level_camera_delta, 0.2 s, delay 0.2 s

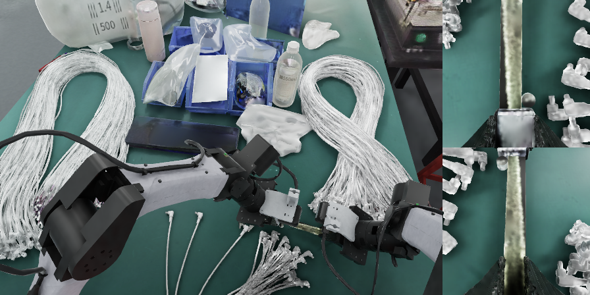R 230 686 299, -52 76 38, 36 -21 91, 16. L 121 687 338, 55 84 -2, -35 21 -91, 28. Camera 716, 0 79 62, 100 0 0

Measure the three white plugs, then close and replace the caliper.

R496496502502499502484 L505497498498500497472
